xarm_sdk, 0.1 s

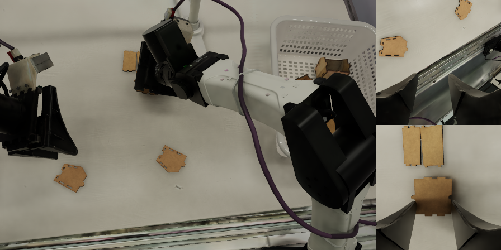R 393 24 36, 55 32 -78, 3 -93 -36, 52. L 202 173 141, 10 -57 -82, -3 -82 57, 44. Camera 21 5 719, 37 -9 -93, -2 -100 9
right.set_servo_cartesian([393.4, 24.1, 36.5, -155.1, -31.2, -11.7])
right.set_gripper_position(510)
left.set_servo_cartesian([202.1, 172.9, 141.2, 145.1, -5.6, 1.8])
left.set_gripper_position(437)

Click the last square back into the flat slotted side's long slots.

right.set_servo_cartesian([374.9, 43.7, 84.3, -139.8, -37.3, -7.6])
right.set_gripper_position(400)
left.set_servo_cartesian([203.7, 162.4, 157.1, 142.9, 0.7, 3.8])
left.set_gripper_position(438)
